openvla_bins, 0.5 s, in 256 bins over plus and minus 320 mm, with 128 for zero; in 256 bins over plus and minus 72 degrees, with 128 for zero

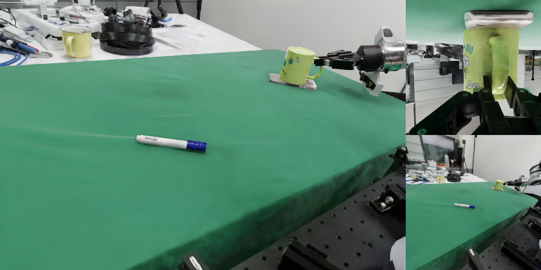R 359 -229 872, -98 2 22, -18 51 -84, 18. Camera 315, 12 -84 -53

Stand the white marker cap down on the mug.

131 127 126 128 128 129 128
